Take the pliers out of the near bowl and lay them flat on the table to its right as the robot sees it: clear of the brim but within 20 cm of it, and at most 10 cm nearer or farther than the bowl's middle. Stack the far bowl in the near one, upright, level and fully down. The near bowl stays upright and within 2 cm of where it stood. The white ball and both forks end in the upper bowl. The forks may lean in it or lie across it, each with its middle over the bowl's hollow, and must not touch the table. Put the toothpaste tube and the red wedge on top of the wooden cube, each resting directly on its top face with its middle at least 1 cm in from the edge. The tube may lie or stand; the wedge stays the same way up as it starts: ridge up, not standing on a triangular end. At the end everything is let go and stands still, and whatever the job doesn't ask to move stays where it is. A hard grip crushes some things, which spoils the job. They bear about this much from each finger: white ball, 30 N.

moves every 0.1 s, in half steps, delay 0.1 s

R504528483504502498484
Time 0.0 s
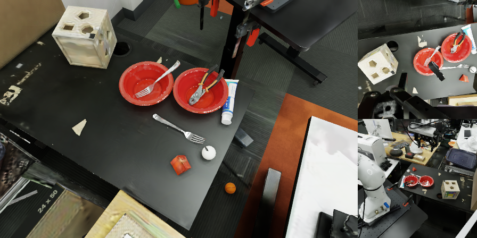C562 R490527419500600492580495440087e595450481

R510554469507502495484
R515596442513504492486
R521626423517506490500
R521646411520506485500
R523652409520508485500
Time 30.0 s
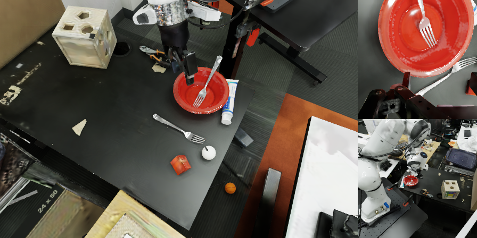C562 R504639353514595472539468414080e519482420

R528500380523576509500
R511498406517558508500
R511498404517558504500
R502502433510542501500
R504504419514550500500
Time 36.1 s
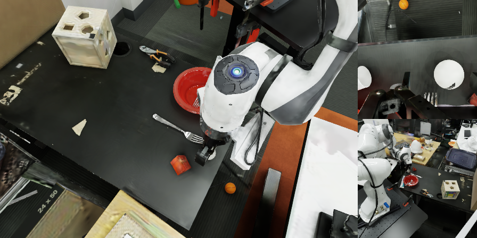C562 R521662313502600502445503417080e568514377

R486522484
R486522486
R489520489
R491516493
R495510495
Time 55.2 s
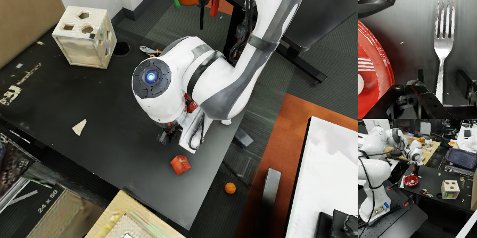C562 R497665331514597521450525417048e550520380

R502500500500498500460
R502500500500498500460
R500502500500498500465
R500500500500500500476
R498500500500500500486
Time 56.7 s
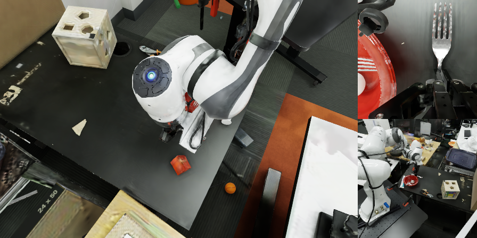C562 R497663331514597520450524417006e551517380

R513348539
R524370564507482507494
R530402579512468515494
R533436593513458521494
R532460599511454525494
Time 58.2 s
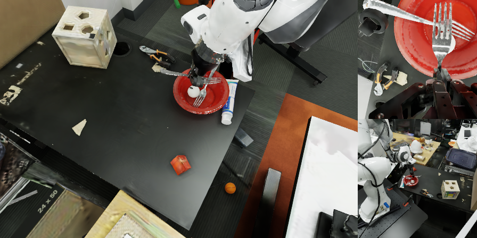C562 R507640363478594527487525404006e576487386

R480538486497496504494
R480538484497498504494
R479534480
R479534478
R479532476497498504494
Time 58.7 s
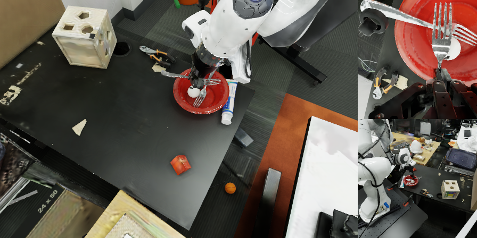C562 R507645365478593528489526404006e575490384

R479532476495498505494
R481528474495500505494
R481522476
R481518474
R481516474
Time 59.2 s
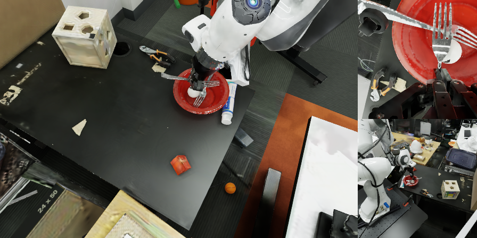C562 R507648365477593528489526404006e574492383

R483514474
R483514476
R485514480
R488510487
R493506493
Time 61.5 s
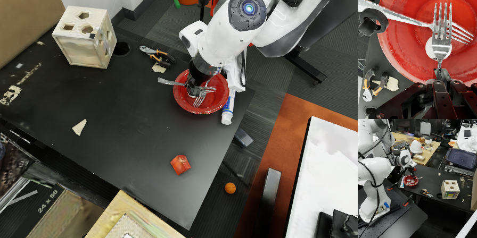C562 R504650361476594525488523403006e573495382

hold
hold
hold
hold
hold
R498500498500498500529
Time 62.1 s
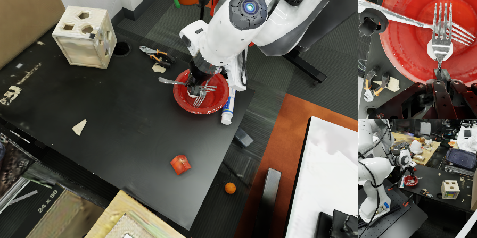C562 R505649362476594525488523403006e574495382

R498500500500498500529
R498500500500498500527
R498500500500500500517
R498500500502500500507
hold
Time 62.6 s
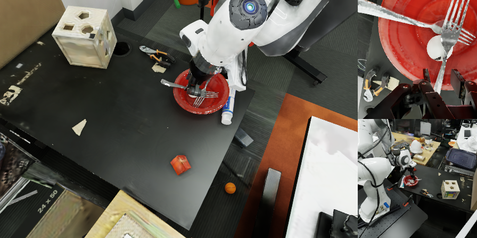C562 R505649362476594525488523403034e574495382

hold
hold
hold
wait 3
R512466486
R523432473
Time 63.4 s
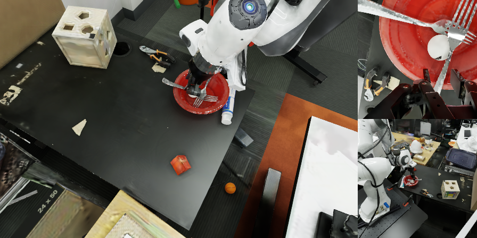C562 R504649362476593526488524404034e574494382

R537428457498482486522
R550436450497464474522
R553462455499450460520
R551482459502442453510
R549496458506438449500
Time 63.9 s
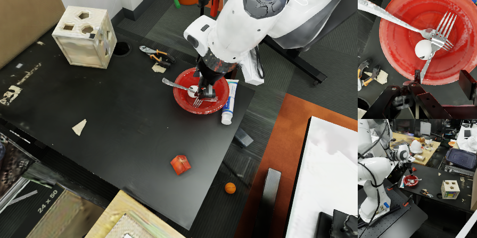C562 R512640353482596523509525404056e574486386

R544502448508436451500
R545508440512434452500
R547512436515434454500
R548516434519434455500
R546524434523434459500
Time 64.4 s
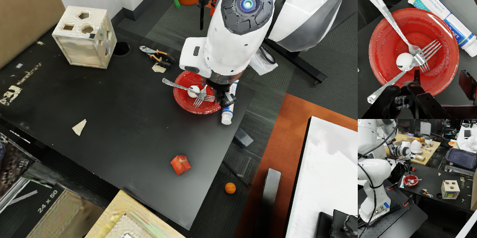C562 R521638345502596528555523420056e561484389

R542534434528432462500
R540542433532432464500
R538546433534434468500
R536548431537436471500
R532550434534444478500
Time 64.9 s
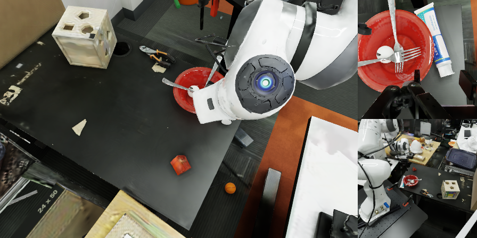C562 R531637336507587550588517456056e558496384

R527550436532448482500
R524550445529456486500
R520548449525460491500
R513544460515474494500
R506542469506484497500
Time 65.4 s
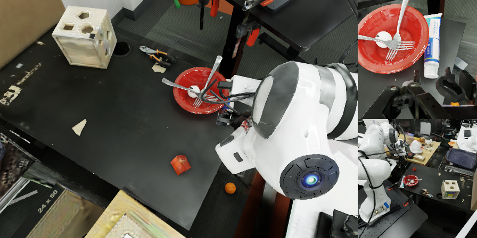C562 R537639329498574567599513489056e560518378

R500536480502492500500
R496528486
R497524490
R499524492
R499522494
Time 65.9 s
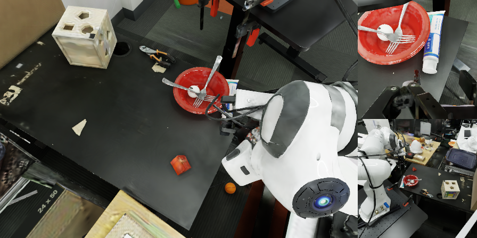C562 R537641326495572569599513494056e562527377

R500516496
R500508496
hold
R502496498
R504496500
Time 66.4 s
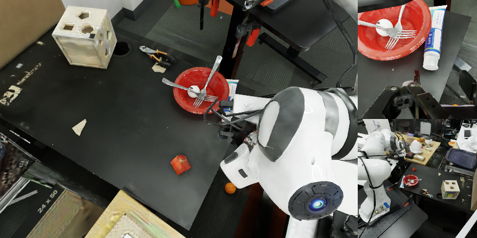C562 R537644325494572569599513494056e561531377

R502496502
R502496502
R502496504
R500496502
R500496502
R500496502
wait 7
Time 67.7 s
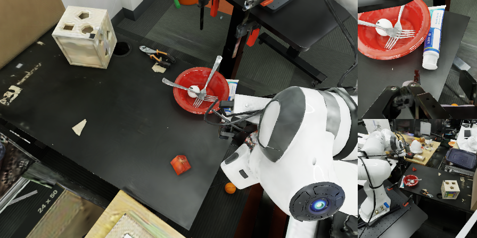C562 R537644325495573569599513494056e561531377

R500500504
hold
hold
hold
hold
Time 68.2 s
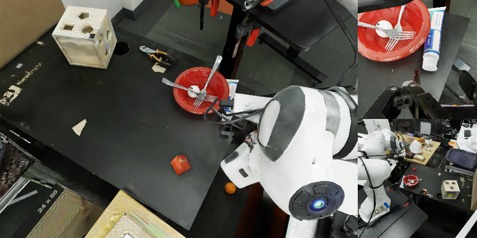C562 R537644326495572569599513494056e561530377

hold
hold
R502528516500502500500
R502552534504502500500
R502556536
R499566544
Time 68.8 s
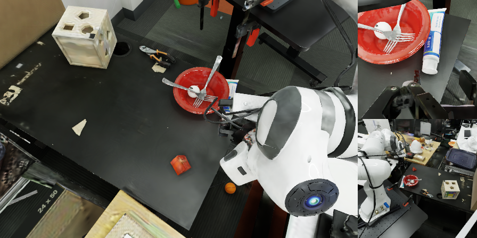C562 R537647330495571571599512494056e561530377

R497568543
R497564543
R498546531
R497538527
R496530521
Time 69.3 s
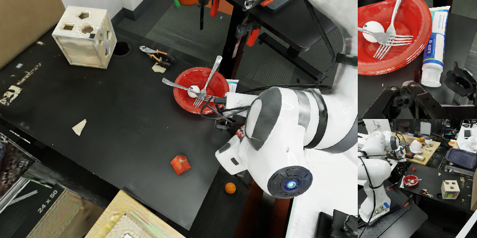C562 R537656337496570571599511494056e561530377

R496528519
R494524517
R494520515
R494516513
R493516511
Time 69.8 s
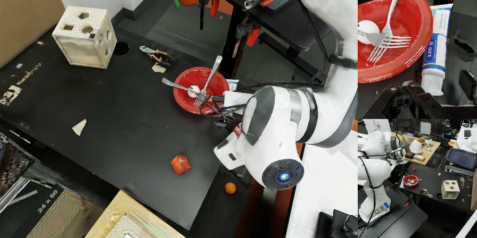C562 R538661341496570571599511495056e561530377

R493514511
R493514509
R493510505
R494506501
R494504497
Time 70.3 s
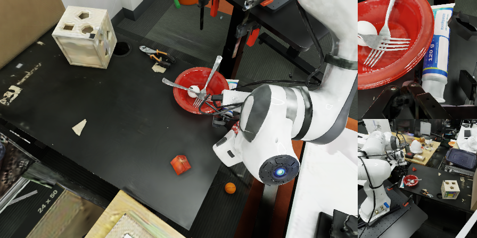C562 R537663343496570571599511495056e560530377

R494502497
R494502497
R494504497
R494502497
R496502498
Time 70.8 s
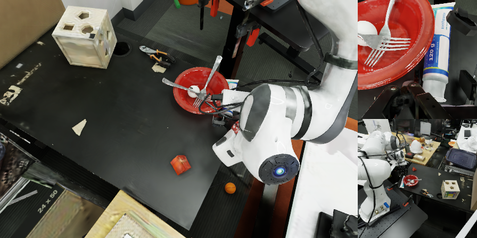C562 R537663343496571571599512494056e560530377

hold
hold
hold
hold
R500500500500500500460
R500500500500500500460
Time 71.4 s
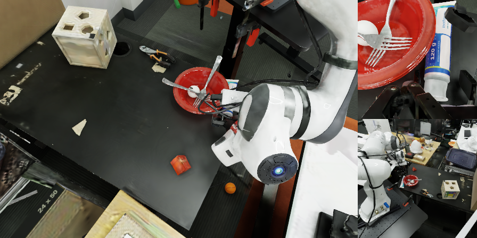C562 R537663343496571570599512493055e560530377

R500500500500500500460
R500500500500500500460
R500500500500500500466
R500500500500500500466
R500500500500500500466
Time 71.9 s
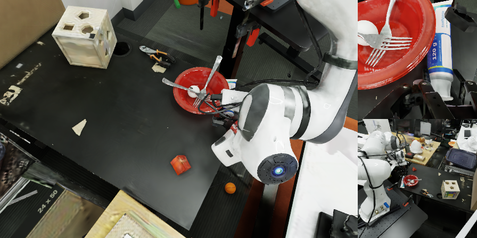C562 R537663343496571570599512493034e560530377

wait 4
R521496493
R543492487
R550468484
R550442484
R535400490
R520364500
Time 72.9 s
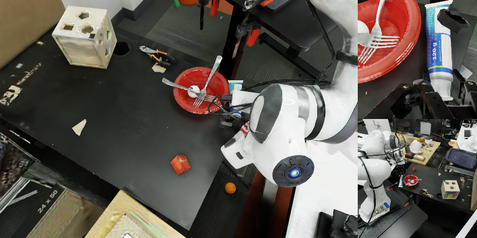C562 R542660340495572569599513494034e562526377

R511340507
R506328513506504497490
R506372519506502497490
R507420521
R507464523
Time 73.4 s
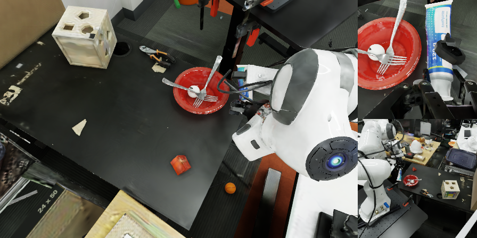C562 R543636338496573569599513493034e563508379

R507490521506500499490
R506498515
R505498507
R504496500
R504494498
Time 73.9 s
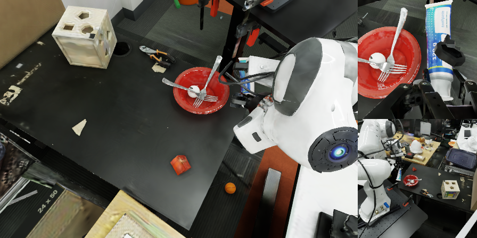C562 R544634341496571570599512493034e564504379

R502494498
R500494498
R498494496
R498496496
R498498496
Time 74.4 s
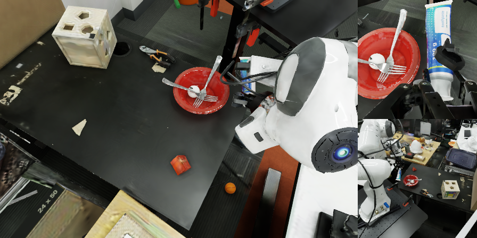C562 R544633341496571570599513493034e564504379

hold
hold
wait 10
R473500511
R447494525
R424490537500498498490
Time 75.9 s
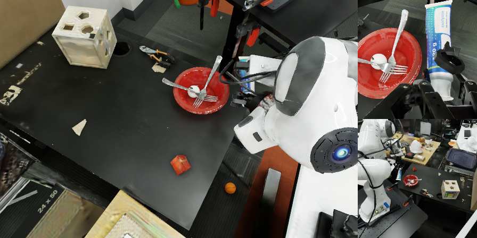C562 R543633341496571571599513493034e563504380

R434490536
R430488541
R425484543498496496490
R417480546496494498490
R432480540496494498490
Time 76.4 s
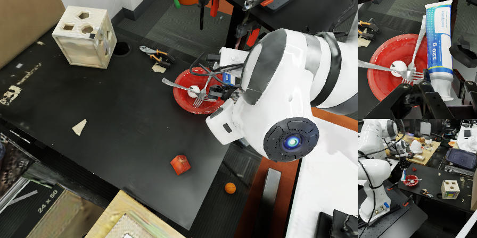C562 R529632346497569572599513492034e559503381

R431480543496494498490
R429478543496494497490
R421478548496492497490
R434482540494494497490
R433482542494494499490
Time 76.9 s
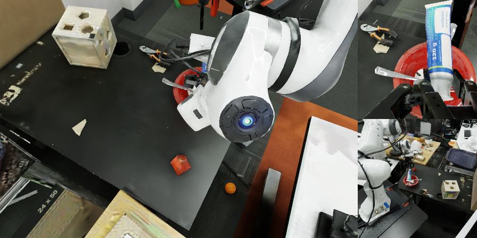C562 R515630353497569572599513492034e554500383

R429482545496494498490
R421480548496492498490
R436482540496492498490
R433484542496494497490
R431482543496494497490
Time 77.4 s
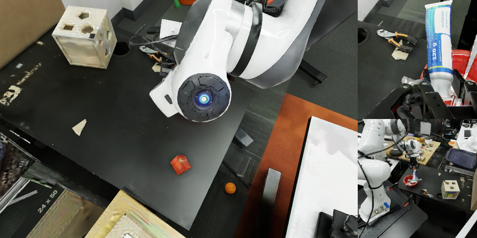C562 R501627359496569572599513492034e549498385

R421482546494492497490
R434484540494492499490
R434484540494494499490
R431482543496494498490
R423482546496492497490
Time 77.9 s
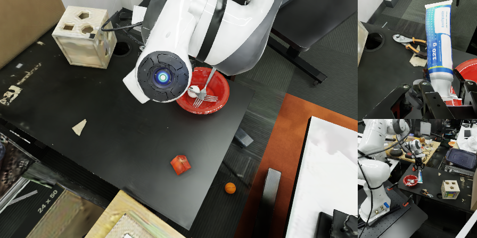C562 R488625366496569572599513493034e544497387

R436484538496492497490
R432486536496494497490
R428484537496494498490
R418484538496492498490
R429486531494492499490
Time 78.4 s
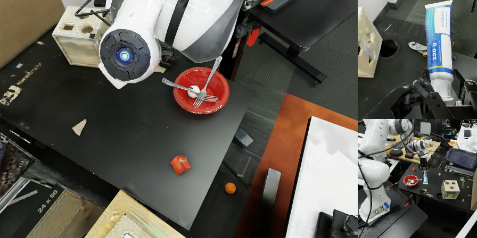C562 R475622374496569572599513493034e539496390

R427488531494492499490
R421486532496492498490
R414486535496492498490
R427490527496492498490
R423492529496494498490
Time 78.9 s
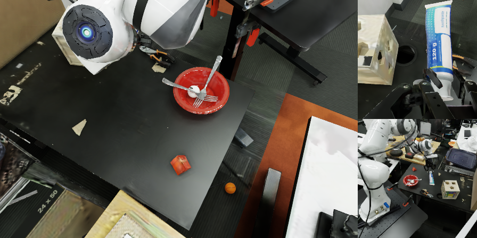C562 R462619380496569572599512494034e534496393

R417494532496492498490
R408496535498492500490
R421500530498492500490
R419502530498492500490
R413502531498492500490
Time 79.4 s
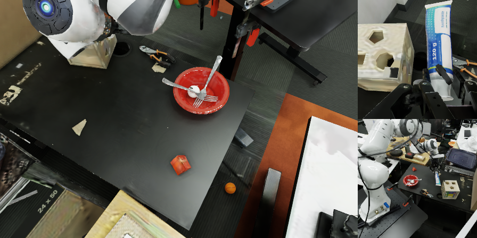C562 R448616388496570571599512494034e528498396

R405500534498492500490
R417502528498492498490
R415508530498492498490
R411514533500492500490
R406516536500492500490
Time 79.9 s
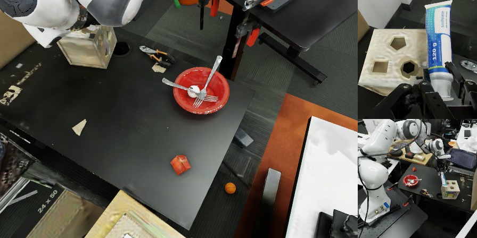C562 R436615393496571571599512494034e523501399

R421516530500492500490
R444534519500494500490
R463546511500494500490
R476552503502494500490
R482552500500494500490
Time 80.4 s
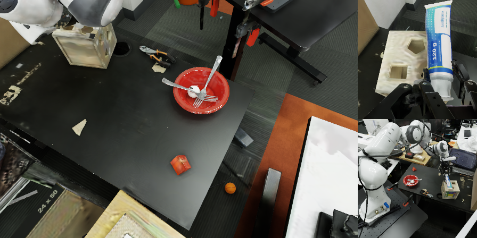C562 R426618397495571571599512495034e518508401

R482546498
R482538500
R480532500
R480530500
R482530500
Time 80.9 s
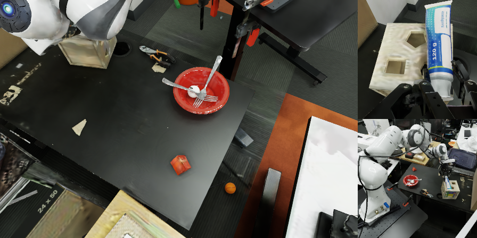C562 R426624397494569572599512497034e517514400

R482532500
R484528500
R486524500
R488520499
R488516497
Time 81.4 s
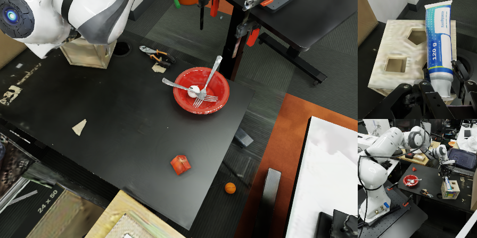C562 R425627398494569572599512497034e517516401

R488514497494498501490
R488514497494498499490
R488512501
R490508503
R492504503
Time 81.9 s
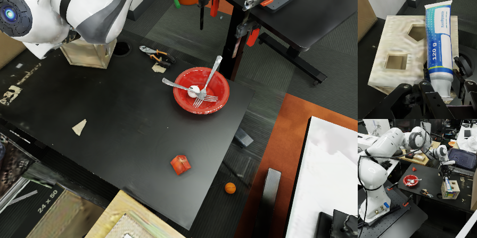C562 R424629398494571570599511497034e516517401

hold
hold
hold
hold
hold
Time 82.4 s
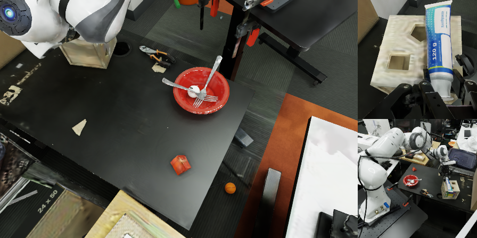C562 R423629398493571570599511498034e515517402

hold
R502502498500500500534
R502502498500500502534
R502500498500500502534
R502498500500500500527
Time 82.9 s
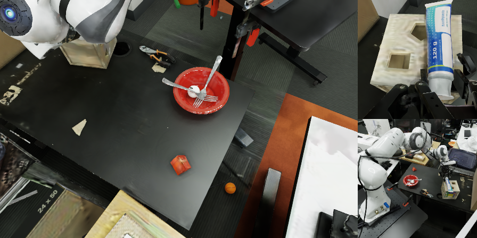C562 R423629397493571570599511498046e515517402

R502496502502502500517
R502494502502502500507
R502494502
R502494502
R502496504
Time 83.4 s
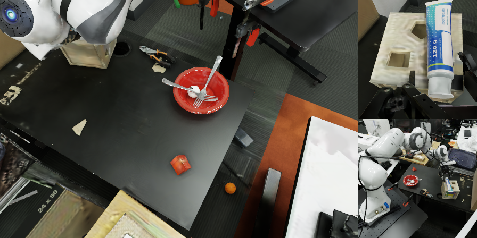C562 R423629397493571570599511499068e515517402

R502496504
R502496504
hold
hold
R505476473
